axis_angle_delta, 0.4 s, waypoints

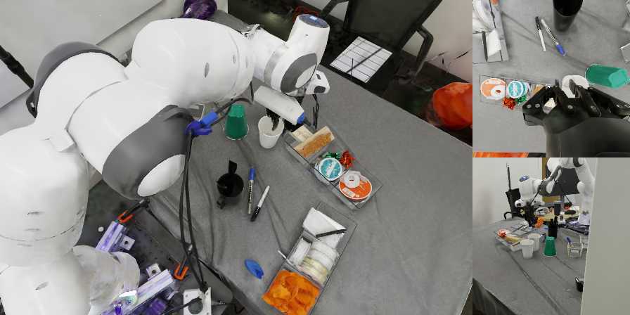R 628 -95 168, -19 -5 -98, 4 100 -6, 30. Camera 182 -291 894, 35 29 -89, 64 -77 0

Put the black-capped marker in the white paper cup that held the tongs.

position: -10.8 -5.6 -5.3; rotation: 0.13 0.62 0.77 14.9; gripper: 3.1
